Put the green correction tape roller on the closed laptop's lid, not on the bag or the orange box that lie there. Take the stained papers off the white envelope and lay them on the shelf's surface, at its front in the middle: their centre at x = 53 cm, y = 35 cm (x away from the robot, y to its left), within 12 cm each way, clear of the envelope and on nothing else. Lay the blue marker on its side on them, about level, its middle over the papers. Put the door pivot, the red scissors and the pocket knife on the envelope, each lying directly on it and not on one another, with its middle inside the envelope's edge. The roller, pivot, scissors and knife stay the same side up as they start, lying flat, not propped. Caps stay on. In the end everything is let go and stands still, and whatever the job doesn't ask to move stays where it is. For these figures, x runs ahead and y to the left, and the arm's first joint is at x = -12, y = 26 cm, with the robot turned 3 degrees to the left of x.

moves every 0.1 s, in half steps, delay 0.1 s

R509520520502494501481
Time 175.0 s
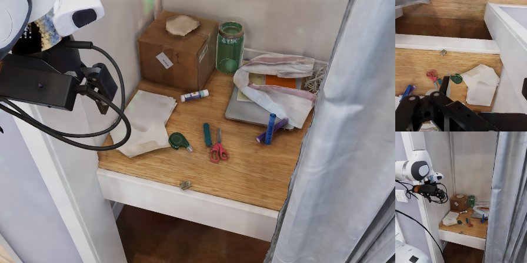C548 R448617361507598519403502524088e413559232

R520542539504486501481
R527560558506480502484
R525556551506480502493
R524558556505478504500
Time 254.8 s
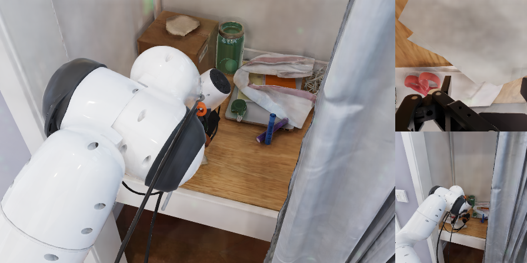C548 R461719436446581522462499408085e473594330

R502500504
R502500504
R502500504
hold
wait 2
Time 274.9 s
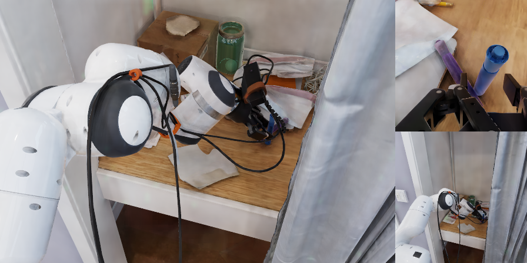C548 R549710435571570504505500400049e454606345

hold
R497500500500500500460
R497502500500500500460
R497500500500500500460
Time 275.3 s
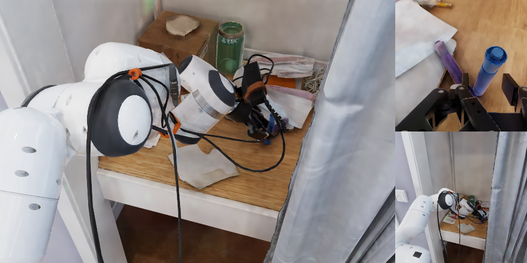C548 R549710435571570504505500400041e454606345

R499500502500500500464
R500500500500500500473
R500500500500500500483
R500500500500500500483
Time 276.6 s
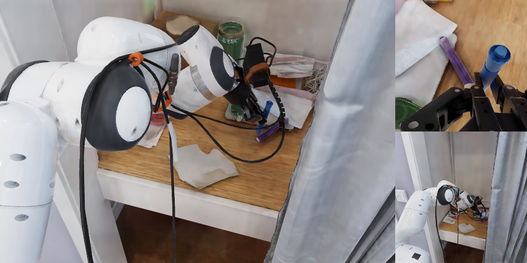C548 R541697434557582503505501400018e456592338

R447510467497498554490
R448512468497498554490
R447514470496498553490
R449514471496500553490
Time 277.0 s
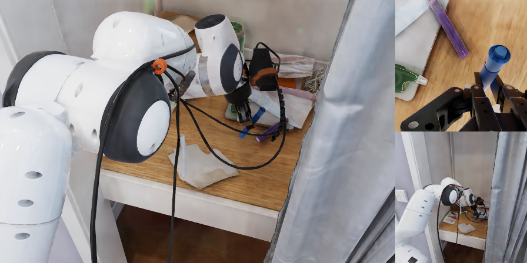C548 R532698429531595502505500400018e462587332

R452516474497500554490
R456516478497500554490
R462518480498500553490
R467520484500500554490
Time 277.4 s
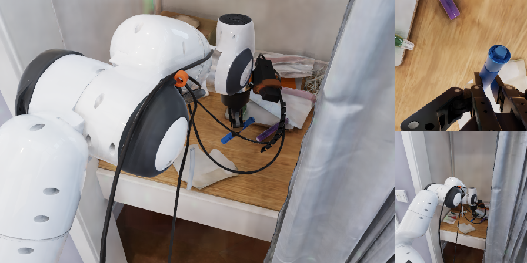C548 R521700424504600499505499400018e468586328

R469526488500502554490
R472534493500502554490
R474540497500502554490
R476544498502502555490
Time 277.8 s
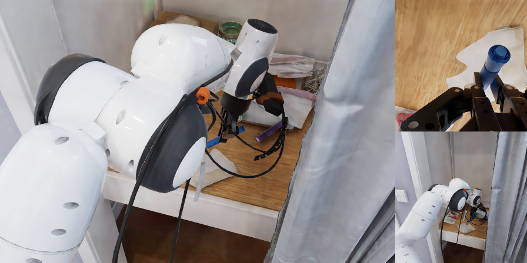C548 R512701420477597497506498400018e474588326

R479548501502502555490
R482550501500504557490
R486552501500504557490
R489556504502504555490
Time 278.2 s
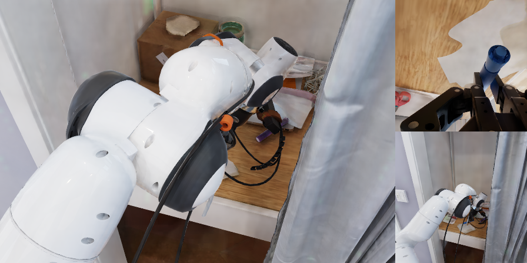C548 R503705416452587494507497400018e481597326

R502548510504506539490
R511550512506506528490
R515546510503506518490
R515540507504504514490
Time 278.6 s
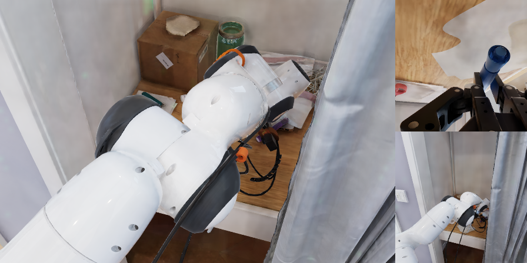C548 R499711416436576494507498400018e486609327

R515538507504504511490
R517536504504504508490
R519534502504504508490
R518534499501504508490
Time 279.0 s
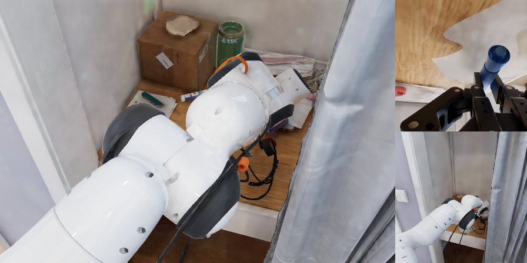C548 R498715416433574494507499400018e487614328

R518534499501504508490
R520532501502504507490
R522528502503506505490
R522524502502504504490
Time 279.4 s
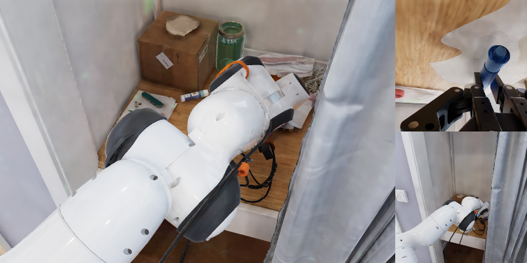C548 R497717416431572494507498400017e487617328

R523520503502504504490
R524518502503504503490
R524518502
R523518500
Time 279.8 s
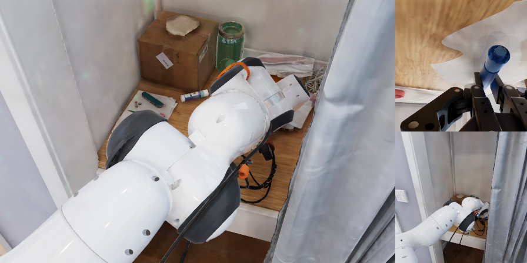C548 R497717416430571494507499400017e487618328

R523516500
R520510501
R515502504
R512500504
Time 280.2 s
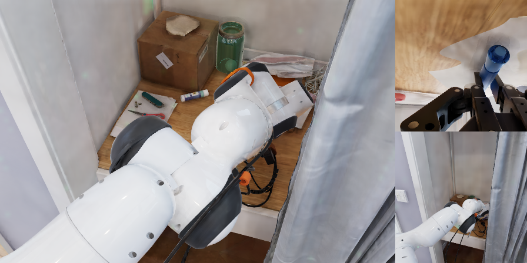C548 R499719416429570496506499400018e488621328

R506502502
hold
hold
hold
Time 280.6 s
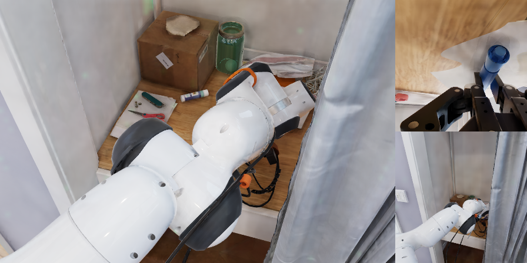C548 R500719416429570497505500400017e488622328

R498502499498500499518
R498500499498500499518
R498500499498500499518
R498500499498500499510
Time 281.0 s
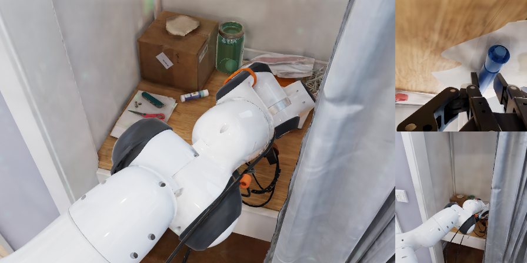C548 R500719416429570497505500400030e488622328

R498466499
R500430500
R501388498
R498354496
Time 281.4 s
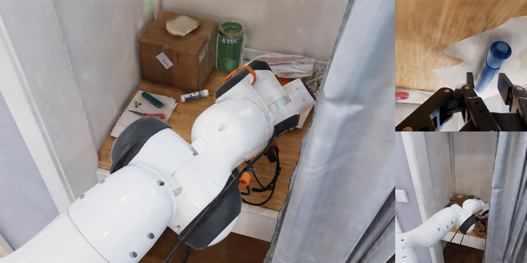C548 R501717417430571497506501400036e488620328

R493336492
R487332487
R487380481495504503500
R484428479496504505500
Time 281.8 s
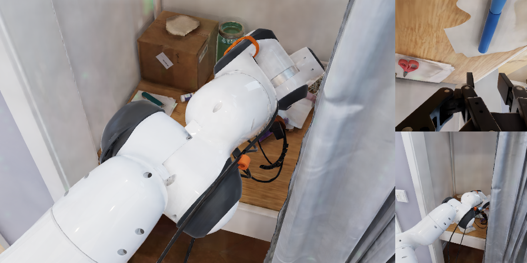C548 R502696419431572496507502400036e487611327

R484468479495504506500
R481488479495504506500
R483492483495504506500
R486488486497504507500
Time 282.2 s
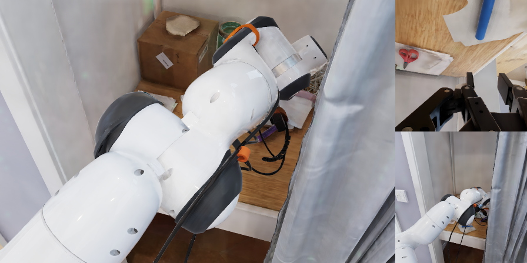C548 R501691418431572496507501400036e486606325

R490486490498504506500
R493486492
R495490493
R495496496
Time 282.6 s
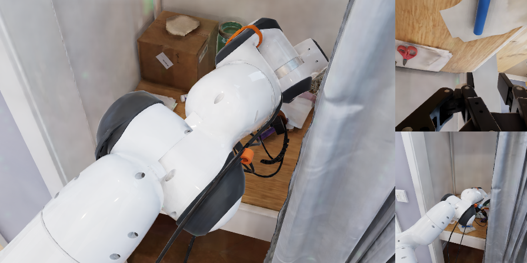C548 R501690416429570496505500400036e487605324

R496500499
R499504502
R500504503
R502504504
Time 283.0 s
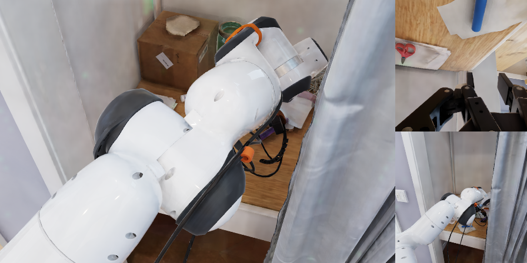C548 R500689416429570496506500400036e487604323

R502504504
R503504505
R503504505
R502504504
R503504505
R503504505
R503504505
R503504505
R503504505
R503504505
R502504504
R502504501
hold
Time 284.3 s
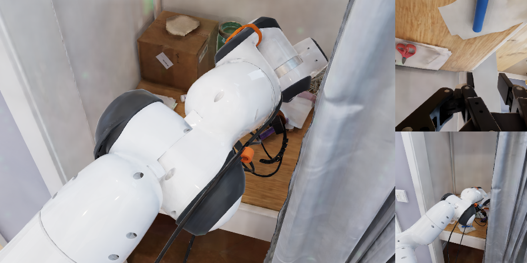C548 R500689416429570496505500400036e487604324

hold
hold
hold
hold
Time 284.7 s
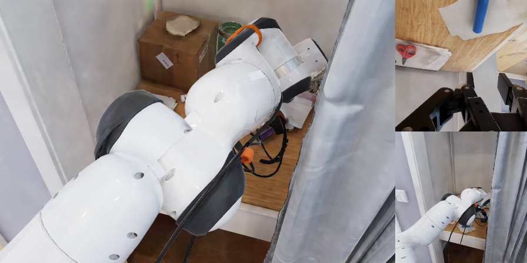C548 R500690416429570496505500400036e487605324

hold
hold
hold
hold
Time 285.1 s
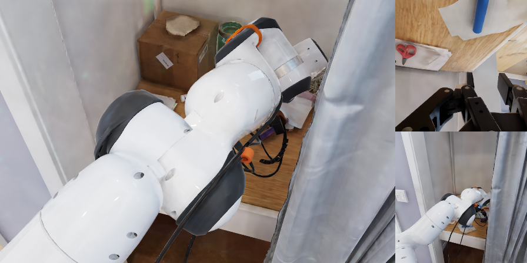C548 R500690416429570496505500400036e487605324

hold
hold
hold
hold
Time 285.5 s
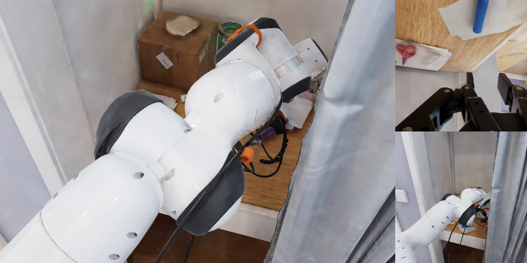C548 R500690416429570496505500400036e487605324

done
